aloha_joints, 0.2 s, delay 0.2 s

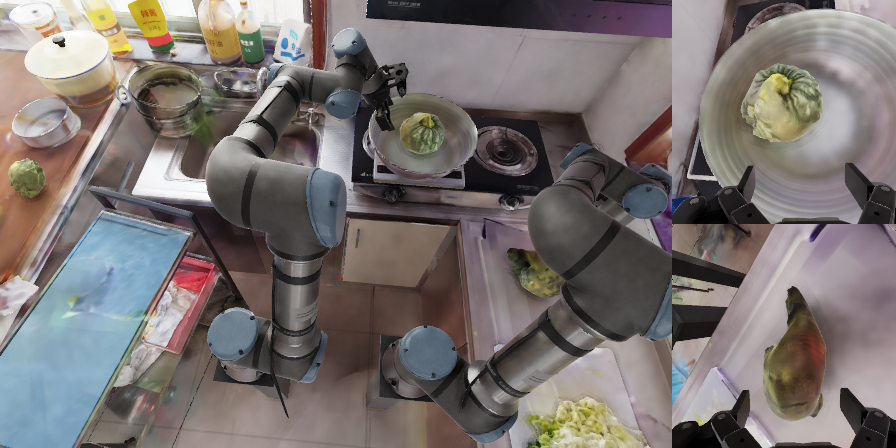R joints -130 -116 -87 -96 93 -84, 312 -635 124, -33 35 -88, 60 -64 -48, 88. L joints -98 -111 -82 -60 65 77, 661 -123 285, 20 -46 -86, -98 -7 -19, 87. Camera -188 -9 1055, 51 2 -86, 8 -100 2
[-1.704, -1.939, -1.427, -1.048, 1.129, 1.337, 0.99, -2.267, -2.026, -1.520, -1.668, 1.625, -1.471, 1.00]

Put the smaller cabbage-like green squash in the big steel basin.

[-1.704, -1.939, -1.427, -1.048, 1.129, 1.337, 1.00, -2.266, -2.026, -1.612, -1.581, 1.628, -1.466, 1.00]
